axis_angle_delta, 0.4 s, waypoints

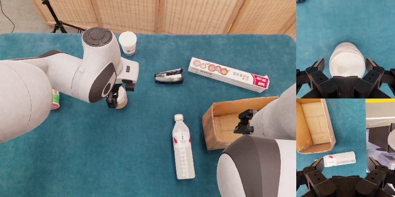R 325 -242 291, -3 0 -100, -100 0 3, 85. L 544 107 76, -1 0 -100, -100 3 1, 85. Camera 228 -32 819, 38 3 -93, 6 -100 -1

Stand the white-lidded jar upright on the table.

left position: -0.4 0.1 -1.1; rotation: 0.14 -0.87 0.47 0.1
